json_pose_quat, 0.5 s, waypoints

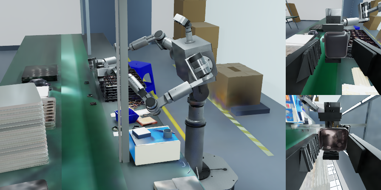R 645 -61 316, -13 96 24, 2 -24 97, 44. L 637 -44 316, 13 -96 -25, -99 -14 0, 54. Base. Head 0 55. Camera 825 2117 931, -19 -92 -34, -98 20 0
{"right": {"position": [0.645, -0.061, 0.316], "rotation": [0.049, 0.043, -0.616, -0.785], "gripper": 0.044}, "left": {"position": [0.637, -0.044, 0.316], "rotation": [0.403, 0.596, -0.518, 0.463], "gripper": 0.054}, "base": [0.000, 0.000, 0.000], "head": [0.000, 0.959]}

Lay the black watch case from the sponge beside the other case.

{"right": {"position": [0.645, -0.061, 0.315], "rotation": [0.052, 0.047, -0.614, -0.786], "gripper": 0.034}, "left": {"position": [0.636, -0.034, 0.318], "rotation": [0.402, 0.598, -0.518, 0.461], "gripper": 0.062}, "head": [0.000, 0.958]}
